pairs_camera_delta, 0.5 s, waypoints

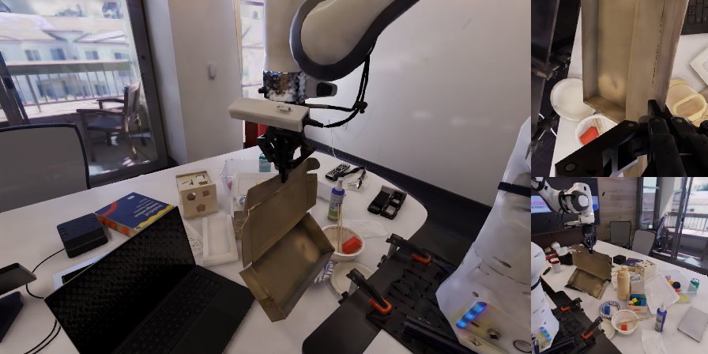R 39 -1 558, 0 86 50, -85 -27 46, 3. Camera 662, 2 -88 -48

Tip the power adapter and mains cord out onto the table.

position x=-51 y=+106 z=-22 rotation rx=-1.0 ry=-2.0 rz=+0.2 grip=-2
